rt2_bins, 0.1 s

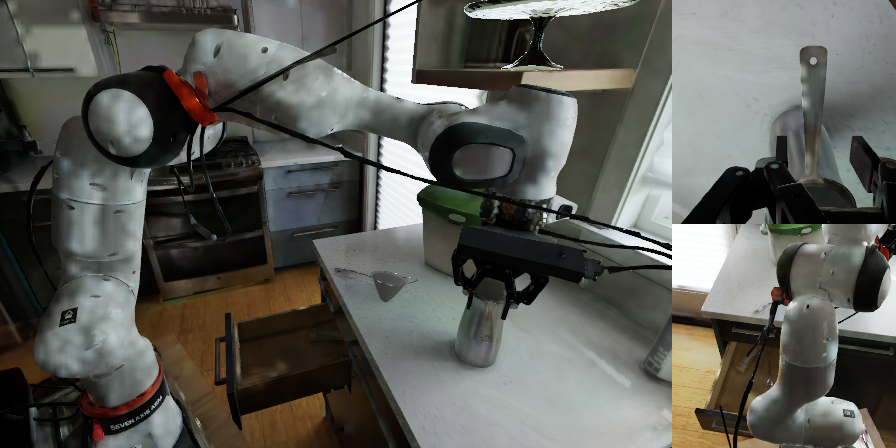R 486 -424 171, 1 1 -100, -33 94 1, 51. Camera 2 -576 546, 61 66 -44, 73 -68 -1

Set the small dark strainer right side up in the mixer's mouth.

0 127 128 128 140 123 118 52
